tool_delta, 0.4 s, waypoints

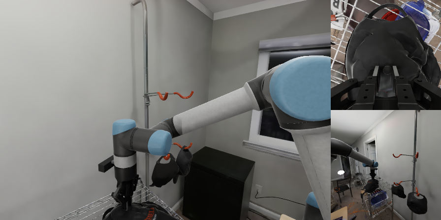R -131 436 507, 1 100 -1, 38 0 93, 17. Camera 576, 0 18 98, 100 -1 0

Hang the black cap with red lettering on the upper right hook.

R501503487500501500483
